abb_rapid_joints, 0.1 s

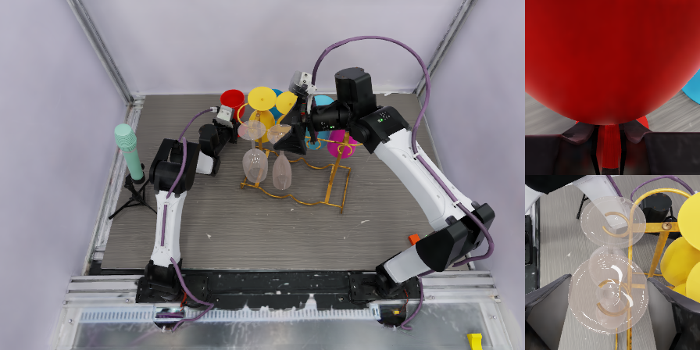R joints 28 87 93 -34 -48 -17, 295 -10 352, 16 94 -31, 98 -20 -8, 70. L joints -12 139 72 63 14 1, 584 136 36, 89 -44 -8, -44 -90 1, 9. Camera -170 25 965, 50 2 -87, -1 -100 -2
T_ROB_R: MoveAbsJ [28.2,86.8,93.3,-34.3,-47.5,-16.7], vmax, fine, tool0;
T_ROB_R: g_MoveTo 70.2;
T_ROB_L: MoveAbsJ [-12.3,139.5,72.4,62.9,14.0,0.6], vmax, fine, tool0;
T_ROB_L: g_MoveTo 9.4;

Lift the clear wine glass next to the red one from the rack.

T_ROB_R: MoveAbsJ [28.2,85.1,96.2,-34.6,-47.6,-16.9], vmax, fine, tool0;
T_ROB_R: g_MoveTo 29.1;
T_ROB_L: g_MoveTo 0.0;
